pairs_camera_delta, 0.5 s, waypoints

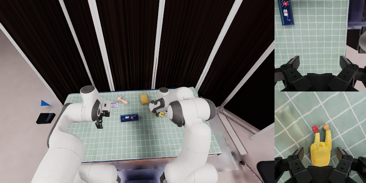R 208 200 1271, 1 65 76, -50 66 -56, 70. L -238 204 911, 3 66 75, 3 75 -66, 85. Camera 1125, -2 -65 -76

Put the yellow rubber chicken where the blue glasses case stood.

R: position x=-1 y=-1 z=+0 rotation rx=+0.1 ry=+0.3 rz=+0.1 grip=-40
